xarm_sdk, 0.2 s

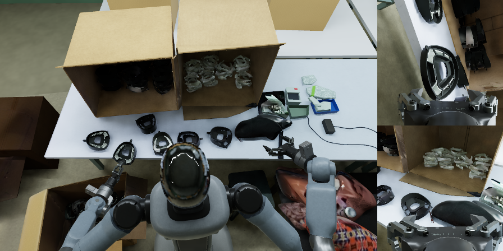R 306 -451 259, 76 30 -57, 38 -92 3, 103. L 359 352 53, 87 -34 -35, 23 -34 91, 88. Camera -189 -1 1303, 52 -4 -85, -11 -99 -2
right.set_servo_cartesian([306.3, -450.6, 259.4, 177.0, -55.1, 24.9])
right.set_gripper_position(850)
left.set_servo_cartesian([359.2, 352.2, 52.7, 111.1, -12.8, 63.7])
left.set_gripper_position(726)

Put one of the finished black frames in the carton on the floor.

left.set_servo_cartesian([367.7, 358.5, 27.0, 108.2, -6.4, 68.8])
